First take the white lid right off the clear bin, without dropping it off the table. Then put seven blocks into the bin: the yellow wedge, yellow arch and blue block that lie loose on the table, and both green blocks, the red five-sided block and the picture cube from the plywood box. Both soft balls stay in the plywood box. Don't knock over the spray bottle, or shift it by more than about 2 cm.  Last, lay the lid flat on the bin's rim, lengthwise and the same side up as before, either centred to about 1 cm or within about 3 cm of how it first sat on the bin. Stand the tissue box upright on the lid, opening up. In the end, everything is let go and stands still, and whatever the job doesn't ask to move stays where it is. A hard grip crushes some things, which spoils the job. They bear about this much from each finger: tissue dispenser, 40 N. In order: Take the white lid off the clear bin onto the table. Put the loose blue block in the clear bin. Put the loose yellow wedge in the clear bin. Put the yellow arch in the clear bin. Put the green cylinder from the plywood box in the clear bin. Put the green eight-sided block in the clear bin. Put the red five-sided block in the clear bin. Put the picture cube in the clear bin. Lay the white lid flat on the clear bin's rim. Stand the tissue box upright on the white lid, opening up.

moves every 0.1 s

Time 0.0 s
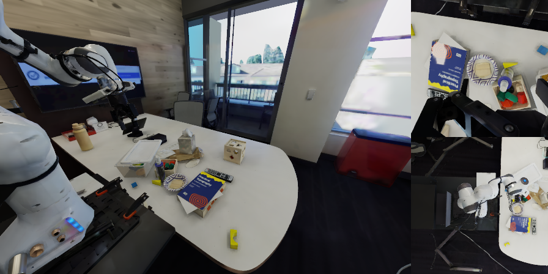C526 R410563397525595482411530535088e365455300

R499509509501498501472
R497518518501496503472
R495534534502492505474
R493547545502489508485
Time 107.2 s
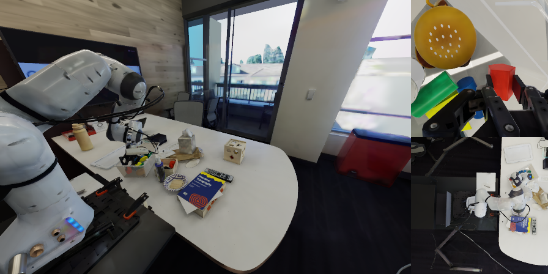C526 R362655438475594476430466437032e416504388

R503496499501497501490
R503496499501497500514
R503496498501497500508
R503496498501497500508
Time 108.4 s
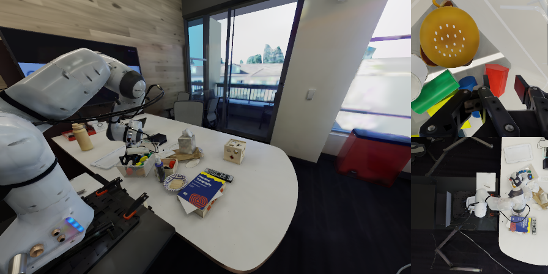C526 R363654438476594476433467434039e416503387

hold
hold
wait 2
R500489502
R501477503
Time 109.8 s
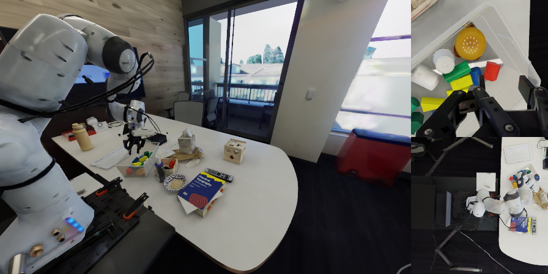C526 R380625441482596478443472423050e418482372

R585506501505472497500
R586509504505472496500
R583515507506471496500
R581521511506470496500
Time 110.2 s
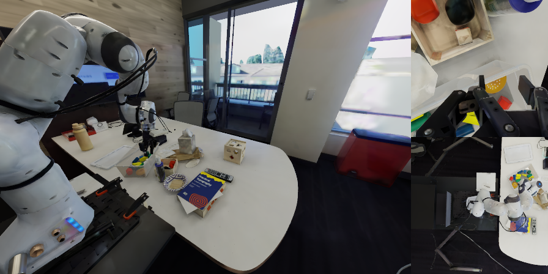C526 R405627440492598481466479408050e423482368

R560539511504478497500
R540556512503487499500
R519560512502493501500
R507558512501496502500
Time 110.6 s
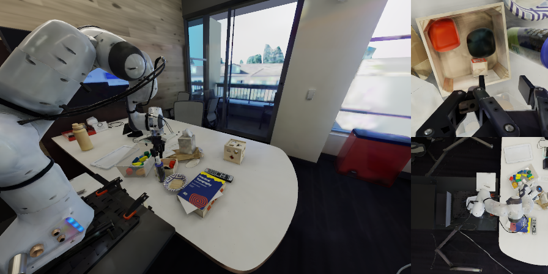C526 R418638440497598482478482404050e428488370

R502541513500497502500
R502525514
R503514514
R505509512
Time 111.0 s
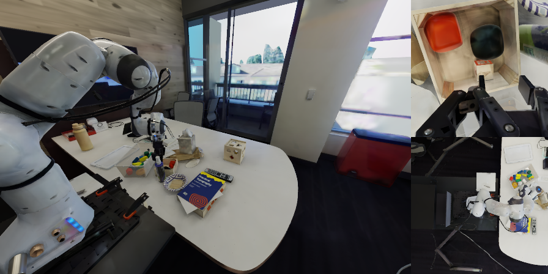C526 R417645441496598482479482404050e430495373

R505507510
R504508506
R502507503
R501505500
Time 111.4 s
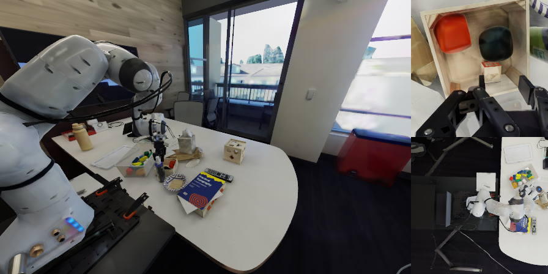C526 R418647443496599483480483404050e430497374

R501502499
R501499498
R501497498
R500497499
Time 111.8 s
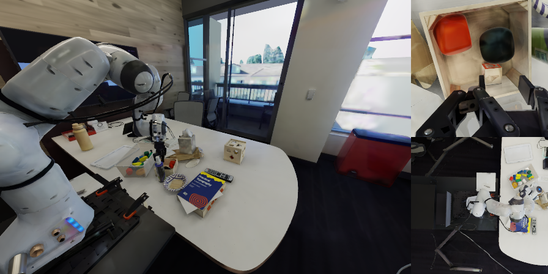C526 R419647443496598483480482404050e431498375

R499497499
R499497499
R499497499
R499497499
R499497499
R500497499
R500497499
R500498498
R500499498
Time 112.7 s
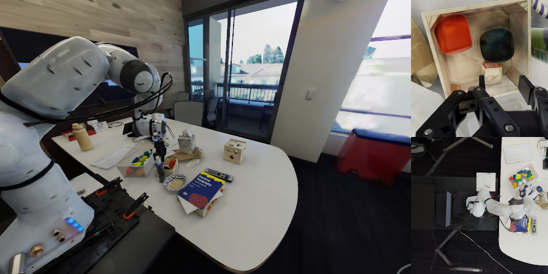C526 R419647444496598483480482404050e431497374

R499499498
R499500498
R499500498
R499500498
R499500498
hold
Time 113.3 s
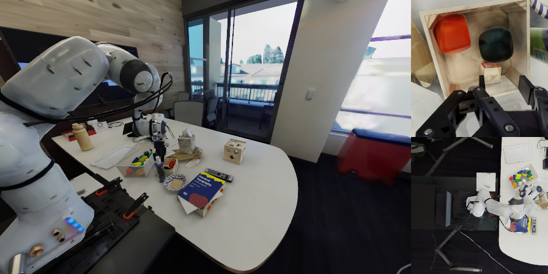C526 R419647443496598482480482404050e431497374

hold
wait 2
R500510503501505500500
R499519505501509500500
R499521506501509500500
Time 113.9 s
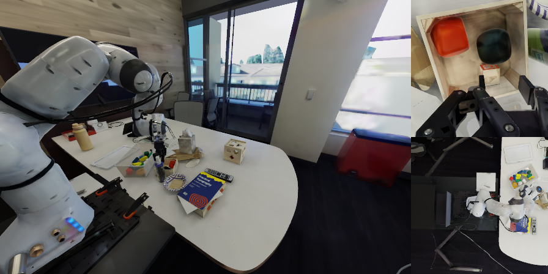C526 R419647442497598482477482404050e431497375

R497527507501507500500
R496528508502505501500
R496529510502503501500
R498527511502503500500
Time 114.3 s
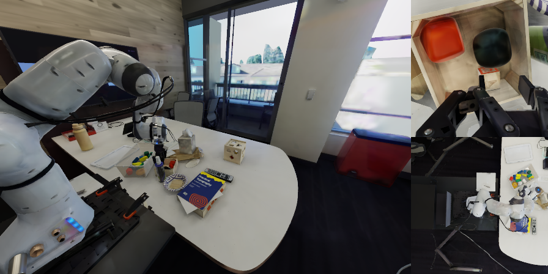C526 R418652441495598481474481405050e431500376

R499524511
R499522511
R499521510
R499521509
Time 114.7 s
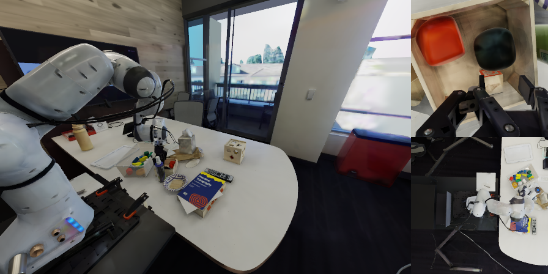C526 R418655441495598481473481406050e431502377

R499522508
R499519508
R499517508
R499515509
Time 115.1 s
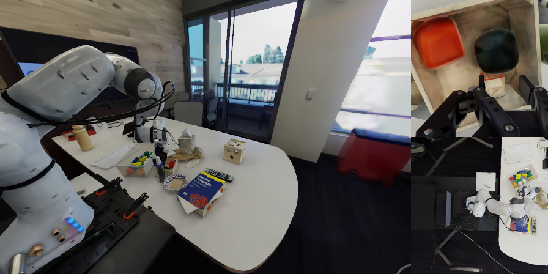C526 R418657441495598481473481406050e431504378

R499513509
R499513509
R499513509
R499512508
